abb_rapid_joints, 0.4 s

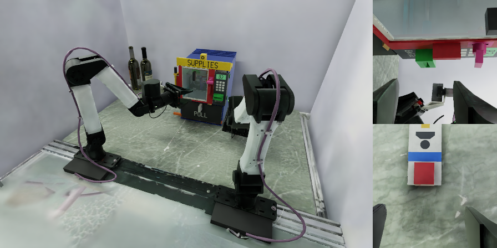R joints 20 90 31 20 18 15, 356 -220 44, 81 -3 -59, -6 -100 -2, 65. L joints -42 92 31 58 -17 -84, 346 22 198, 91 -41 -4, 0 -10 99, 45. Camera -447 -266 627, 77 29 -58, 35 -94 0
T_ROB_R: MoveAbsJ [20.4,89.6,31.4,19.6,18.0,15.0], vmax, fine, tool0;
T_ROB_R: g_MoveTo 65.3;
T_ROB_L: MoveAbsJ [-42.1,91.6,31.3,57.8,-16.7,-84.4], vmax, fine, tool0;
T_ROB_L: g_MoveTo 45.0;

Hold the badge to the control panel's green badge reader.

T_ROB_R: g_MoveTo 65.9;
T_ROB_L: MoveAbsJ [-43.0,91.6,29.5,58.1,-14.4,-85.6], vmax, fine, tool0;
T_ROB_L: g_MoveTo 45.1;
